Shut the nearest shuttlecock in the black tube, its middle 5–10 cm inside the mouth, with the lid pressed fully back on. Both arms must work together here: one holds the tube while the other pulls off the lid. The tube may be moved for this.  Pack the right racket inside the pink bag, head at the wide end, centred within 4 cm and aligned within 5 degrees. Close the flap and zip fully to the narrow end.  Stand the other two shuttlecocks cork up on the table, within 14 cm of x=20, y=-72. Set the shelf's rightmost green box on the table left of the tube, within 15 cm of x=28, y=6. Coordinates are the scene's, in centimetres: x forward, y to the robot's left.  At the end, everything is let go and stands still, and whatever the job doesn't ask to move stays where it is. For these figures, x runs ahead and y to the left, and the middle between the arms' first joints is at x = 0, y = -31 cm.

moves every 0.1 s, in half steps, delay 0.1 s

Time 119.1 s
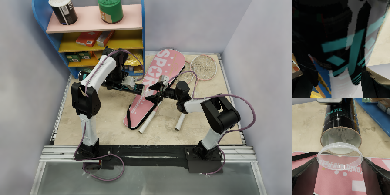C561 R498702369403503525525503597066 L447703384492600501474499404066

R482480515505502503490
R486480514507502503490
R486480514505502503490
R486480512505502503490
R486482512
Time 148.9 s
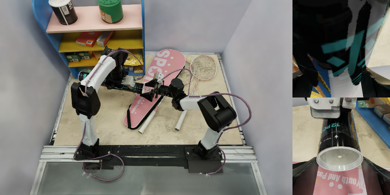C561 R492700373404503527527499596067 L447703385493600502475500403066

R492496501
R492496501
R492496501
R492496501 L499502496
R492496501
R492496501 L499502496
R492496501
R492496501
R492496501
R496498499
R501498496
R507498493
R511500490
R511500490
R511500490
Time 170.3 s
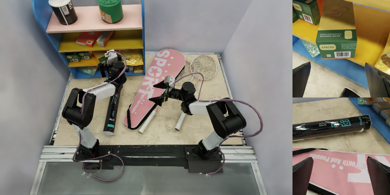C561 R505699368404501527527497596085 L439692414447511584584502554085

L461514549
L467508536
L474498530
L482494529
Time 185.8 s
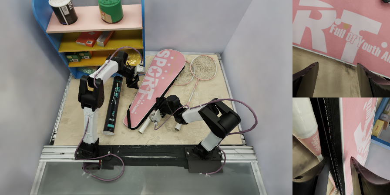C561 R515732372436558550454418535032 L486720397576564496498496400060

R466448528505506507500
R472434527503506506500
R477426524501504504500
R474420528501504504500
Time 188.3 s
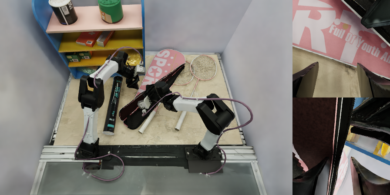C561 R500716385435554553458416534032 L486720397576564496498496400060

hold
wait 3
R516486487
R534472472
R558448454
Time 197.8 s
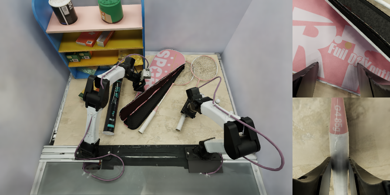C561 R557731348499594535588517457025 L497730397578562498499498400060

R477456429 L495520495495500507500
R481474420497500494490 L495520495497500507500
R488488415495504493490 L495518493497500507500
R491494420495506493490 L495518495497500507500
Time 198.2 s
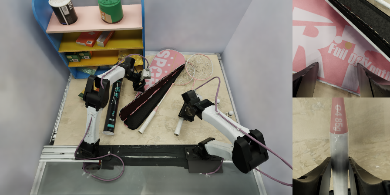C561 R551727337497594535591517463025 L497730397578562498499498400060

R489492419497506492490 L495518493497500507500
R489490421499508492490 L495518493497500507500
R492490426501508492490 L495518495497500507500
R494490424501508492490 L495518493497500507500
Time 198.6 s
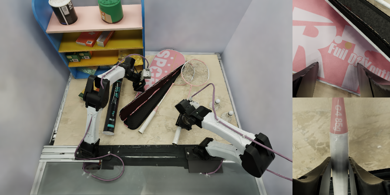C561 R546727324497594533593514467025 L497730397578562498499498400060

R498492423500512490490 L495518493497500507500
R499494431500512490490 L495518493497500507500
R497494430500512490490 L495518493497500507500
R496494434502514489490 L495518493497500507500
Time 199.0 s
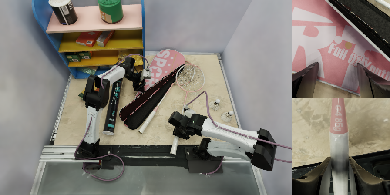C561 R542727312498595531594512469025 L497730397578562498499498400060

R495492440502512489490 L495518493497500507500
R483490458503514493490 L495518493497500507500
R476484479505518495490 L495518493497500507500
R468480491508516499490 L495518493497500507500
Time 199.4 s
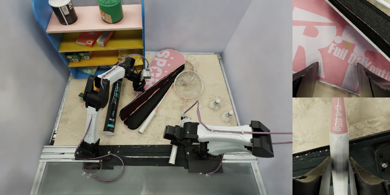C561 R539730303503596529595507469025 L497730397578562498499498400060

R469478495508510501490 L495518493497500507500
R472480502508508501490 L495518493497500507500
R475480506507508503490 L495518493497500507500
R471478509507506503490 L495518493497500507500
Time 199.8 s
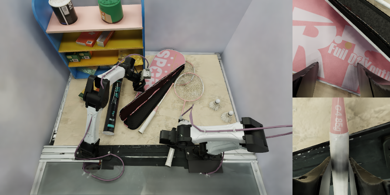C561 R536730300506596529594504466025 L497730397578562498499498400060

R471478509507504503490 L495518493497500507500
R471478507507502503490 L495518493497500507500
R470478505507502503490 L495518493497500507500
R475478506507502503490 L495518493497500507500
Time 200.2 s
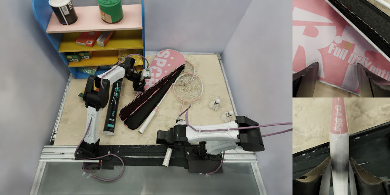C561 R533731300506596529594504466025 L497730397578562498499498400060

R481476507507502503490 L495518493497500507500
R485476508507502503490 L495518493497500507500
R489476508507502503490 L495518493497500507500
R491476507507502503490 L495518493497500507500
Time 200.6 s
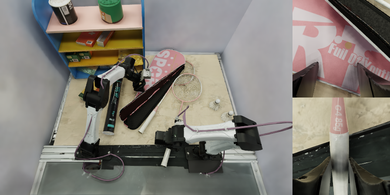C561 R531731300506596529594504465025 L497730397578562498499498400060

R491476507507502503490 L495518493497500507500
R491476507507502503490 L495518493497500507500
R495478507506502501490 L495518493497500507500
R505486505 L495518493497500507500
R513494504 L495518493497500507500
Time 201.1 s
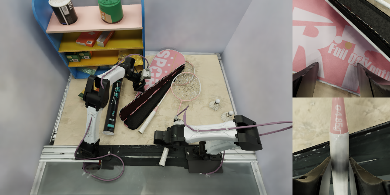C561 R529729301503595531593508465025 L497730397578562498499498400060

R512498502 L495518493497500507500
R506498501 L495518493497500507500
L495518493497500507500
L495518493497500507500
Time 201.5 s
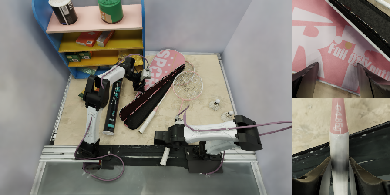C561 R530728301506595532593506464025 L497730397578562498499498400060

L495518493497500507500
L495518493497500507500
L495518493497500507500
L495518493497500507500
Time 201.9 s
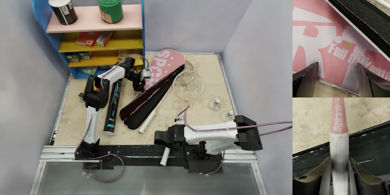C561 R530728301506595532593506464025 L497730397578562498499498400060

L495518493497500507500
R482504503494500503490 L495518495497500507500
R468508505491500506490 L495518493497500507500
R453510509489498506490 L495518493497500507500
R445516509486496504490 L495518493497500507500
R442516507486494504490 L495518493497500507500
R443514509486494504490 L495518493497500507500
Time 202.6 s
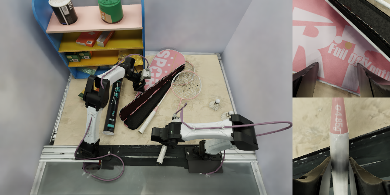C561 R526728304505595530593507463025 L497730397578562498499498400060

R443512513489494506490 L495518493497500507500
R444512515490494504490 L495518493497500507500
R446512517490494504490 L495518493497500507500
R446512517492494503490 L495518493497500507500
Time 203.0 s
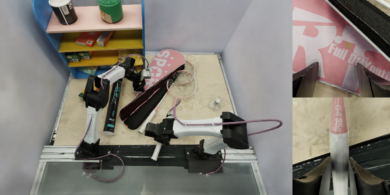C561 R518729308505596529592507462025 L497730397578562498499498400060

R446512517492494503490 L495518493497500507500
R446512515492494503490 L495518493497500507500
R444510517493494505490 L495518493497500507500
R444510517493492505490 L495518493495500507500
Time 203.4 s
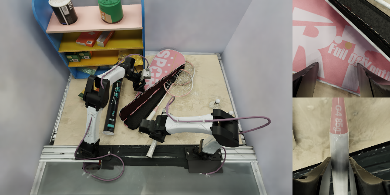C561 R513730311506596528592505461025 L497730397578562498499498400060

R442510519493492507490 L495518493497500507500
R441510522493492507490 L495518493495500507500
R441508524493492509490 L493518493495500507500
R441508526493492509490 L493518493495500507500
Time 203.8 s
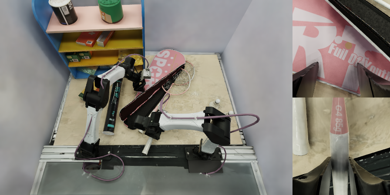C561 R507730315507596528592505461025 L497730397579562498499498400060

R442506527493492509490 L493520493495500507500
R440506530494492511490 L493520493495500507500
R447506535494492511490 L493520491495500507500
R453506538494492511490 L493520491495500507500
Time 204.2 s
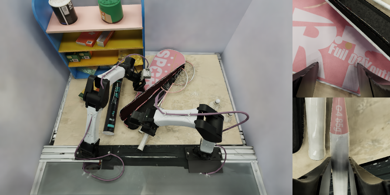C561 R501730320506596527591505460025 L497730397579561498499498400060

R460506541494492511490 L493520491495500509500
R462508544494492511490 L493520491495500509500
R467510546494492511490 L491522491495500509500
R469510547494492511490 L493522491495500509500
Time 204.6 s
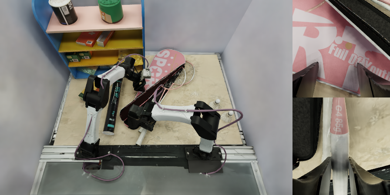C561 R499730327506596527591506459025 L497729397579561498499498400060

R471512547495492509490 L492522489495500509500
R473512547495494509490 L490522489495500509500
R473514547495494509490 L490522489495500509500
R475516548495494507490 L490522489495500509500
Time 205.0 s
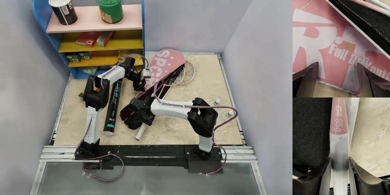C561 R498731336505596527591507458025 L497729398579561498499498400060

R479518548495494507490 L490522489495500509500
R479520546495494505490 L490522489495500509500
R483522545495494505490 L490522489495500509500
R483522545494494503490 L490522489495500509500
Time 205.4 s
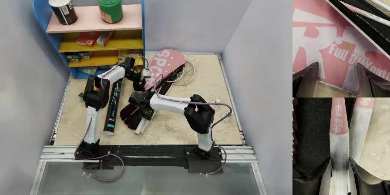C561 R497731343505596527590507458025 L497729398579561498499498400060

R483524545494496503490 L490522489495500509500
R481524546496498501490 L490522489495500509500
R484522529494496503490 L490522489495500509500
R483522523494498501490 L490522489495500509500
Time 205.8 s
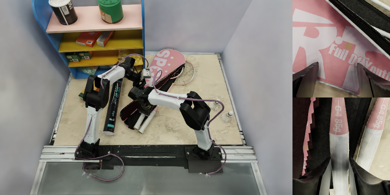C561 R495733351505596528590508457025 L497729398579561498499498400060

R487522520494498499490 L490522489495500509500
R483522523 L490522489495500509500
R488522516494500499490 L490522489495500509500
R494520511493500497490 L490522489495500509500
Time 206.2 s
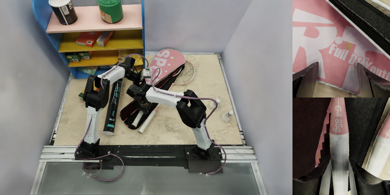C561 R493734355505596528589508456025 L497729398579561498499498400060

R495520509493500497490 L490522489495500509500
R494520513493500497490 L490522489495500509500
R492522515493502497490 L490522489495500509500
R491520518496502499490 L490522489495500509500
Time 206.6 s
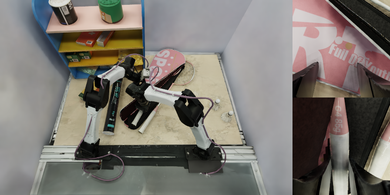C561 R492735356508596527589505455025 L497729398579561498499498400060

R492518511 L490522489495500509500
R493516505 L490522489495500509500
R492514503 L490522489495500509500
R493514505 L490522489495500509500
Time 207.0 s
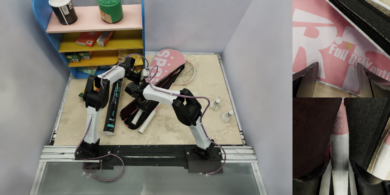C561 R492735358509596527589504455025 L497729398579561498499498400060

R493514505 L490522489495500509500
R493514505 L490522489495500509500
R492514503 L490522489495500509500
R496512501 L490522489495500509500
R496508499 L490522489495500509500
R495504497 L490522489495500509500
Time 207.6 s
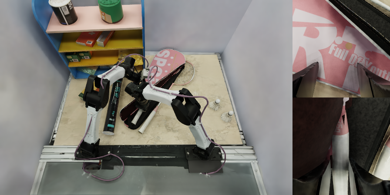C561 R492736359509596527589504454025 L497729398579561498499498400060

R497504494 L490522489495500509500
R497504494 L490522489495500509500
R497504494 L490522489495500509500
R497504494 L490522489495500509500
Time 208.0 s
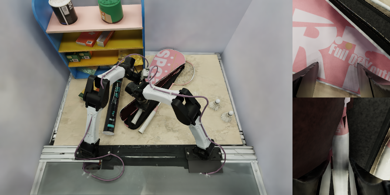C561 R492736359509596526589504454025 L497729398579561498499498400060

R497504494 L490522489495500509500
R499504494 L490522489495500509500
R499504496 L490520489495500509500
R499504496 L490520489495500509500
L490520489495500509500
L490520489495500509500
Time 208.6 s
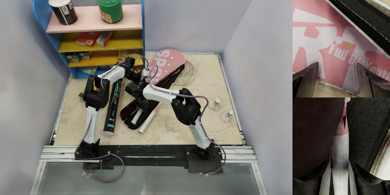C561 R491737359509596526589504454025 L497730398579561498499498400060

L490520489495500509500
L490520489495500509500
L490520489495500509500
L490520489495500509500
L490520489495500509500
L490520489495500509500
L490520489495500509500
R502502500498500500514 L490520489495500509500
R502502500498500500509 L490520489495500509500
R502502500498500500508 L490520489495500509500
R497500505 L492520489495500509500
R499500504 L492520489495500509500
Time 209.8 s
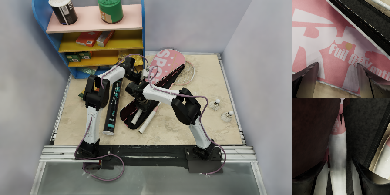C561 R492737358508597524589503454034 L497730398579561498499498400060

R499498506 L490520489495500509500
R496480499 L490520489495500509500
R492462489 L492520489495500509500
R491444483 L492520489495500509500
R488426478 L492520489495500509500
R486412474 L490520489495500509500
R489404469 L490520489495500509500
R500418476 L490520489495500509500
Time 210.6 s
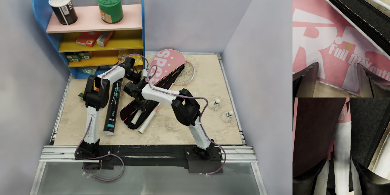C561 R488733356507597524589504456033 L497730398579561498499498400060

R507430483 L492520489495500509500
R510440488504504499500 L492520489495500509500
R509440491504504499500 L490520489495500509500
R507440493506504501500 L492520489495500509500
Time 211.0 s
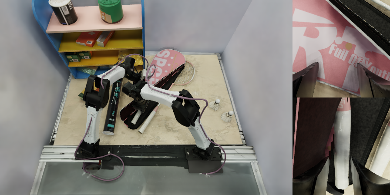C561 R488731354508597523589503455033 L497730398579561498499498400060

R505440495506504501500 L492520489495500509500
R507448495506502501500 L492520489495500509500
R508460497 L490520489495500509500
R510480500 L490520489495500509500
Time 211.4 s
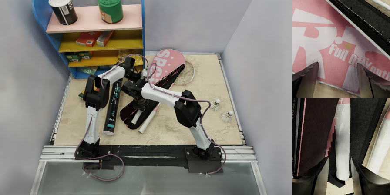C561 R488724353506597525589506454033 L497730398579561498499498400060

R509500503 L492520489495500509500
R507512503 L492520489495500509500
R502512502 L492520489495500509500
R500512502 L490520489495500509500
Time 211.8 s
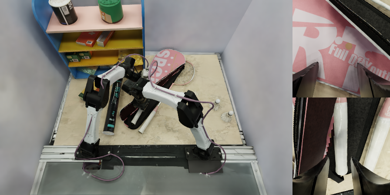C561 R489722353508596526589505454033 L497730398579561498499498400060

R500512500 L490520489495500509500
R498512500 L490520489495500509500
R498512500 L492520489495500509500
R498512500 L492520489495500509500
R498512500 L490520489495500509500
R500510500 L490520489495500509500
R526506488 L492520489495500509500
R555498477 L492520489495500509500
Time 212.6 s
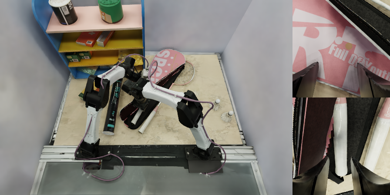C561 R489723353508596526589505454033 L497730398579561498499498400060

R561494474 L490520489495500509500
R569470487505498505500 L492520489495500509500
R567454503512496512500 L490520489495500509500
R586460509514494512500 L490520489495500509500
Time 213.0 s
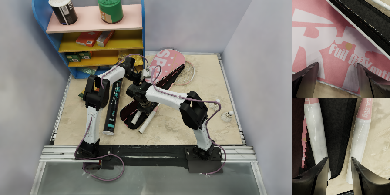C561 R498726348512597523589500454033 L497730398579561498499498400060

R569468511511494508500 L492520489495500509500
R565476524513490508500 L490520489495500509500
R563482537517486507500 L492520489495500509500
R581492540517482505500 L492520489495500509500
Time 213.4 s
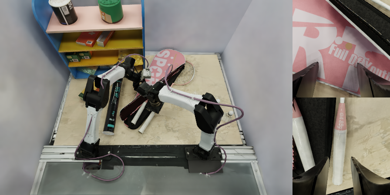C561 R510723349509596527589504455033 L497730398579561498499498400060

R567486538517486505500 L490520489495500509500
R562480545519484507500 L492502489495500509500
R560482547522482509500 L492484489495500509500
R574490547521480507500 L490468489495500509500
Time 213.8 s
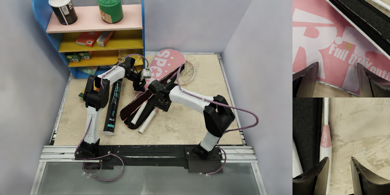C561 R521723354508594532591507458033 L497730398579561498499498400060

R563488541519484505500 L493466491495500509500
R554484548517482507479 L492452489497500507500
R549486555517480507479 L496434486
R558492562517480507485 L500416488
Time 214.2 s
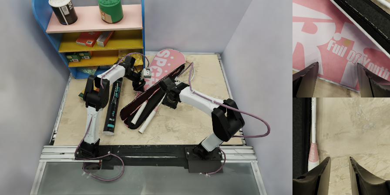C561 R533723359506592538592509463021 L495729397576565497500496400060

R546492549513484508500 L502414489
R537490553514482510500 L504418477507502493500
R530488560514482510500 L505422465511502490500
R532490564512482510500 L505424457513504490500
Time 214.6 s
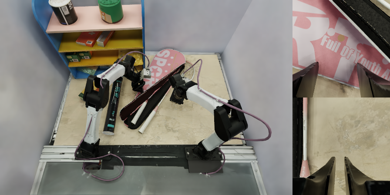C561 R542724367505591542593510465013 L494729394574567494501491400060

R538494573509486509500 L516420459513504490500
R533498582507486507500 L528418473515502490500
R521496584507484509500 L532416485516502487500
R517488596509486509500 L536416486516500487500
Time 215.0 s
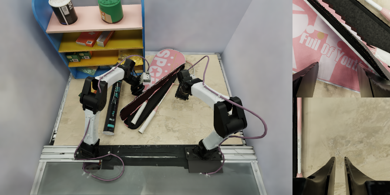C561 R551726375505591542594511467013 L493729386573568492500489401060

R518482600512486510500 L539414488516500485500
R517482596511488508500 L537416492518500485500
R521486596511488508500 L539418492518500485500
R525488595509488509500 L541422493518500485500
